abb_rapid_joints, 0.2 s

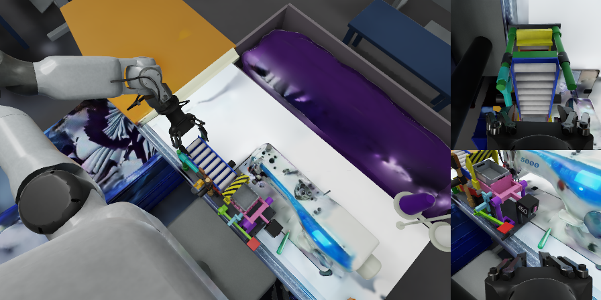R joints -4 -13 -105 132 36 11 11, 196 -201 124, 51 52 -69, 71 -70 -1, 23. L joints 146 -1 -87 -109 149 2 -56, 305 269 193, 2 -60 -80, 100 3 0, 75. Camera 137 -34 1086, 24 25 -94, 73 -69 0
T_ROB_R: MoveAbsJ [-3.7,-12.7,-105.0,132.0,35.8,10.7,11.4], vmax, fine, tool0;
T_ROB_R: g_MoveTo 22.6;
T_ROB_L: MoveAbsJ [146.0,-0.6,-87.4,-108.9,148.9,1.8,-55.8], vmax, fine, tool0;
T_ROB_L: g_MoveTo 75.4;

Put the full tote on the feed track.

T_ROB_R: MoveAbsJ [-3.0,-23.7,-92.8,131.8,33.2,2.5,-4.1], vmax, fine, tool0;
T_ROB_R: g_MoveTo 23.4;
T_ROB_L: g_MoveTo 75.0;
